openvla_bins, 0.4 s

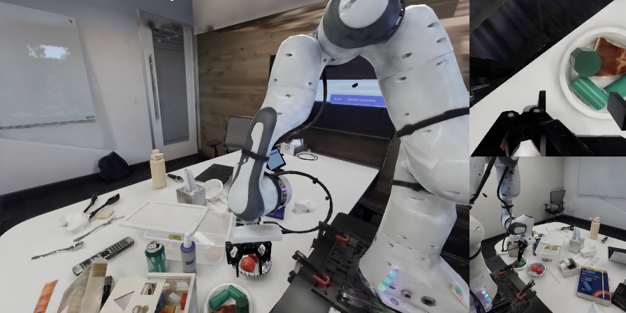R 44 359 585, 3 100 5, -100 4 -9, 67. Camera 654, 3 -94 -34

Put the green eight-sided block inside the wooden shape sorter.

122 129 121 126 121 128 193
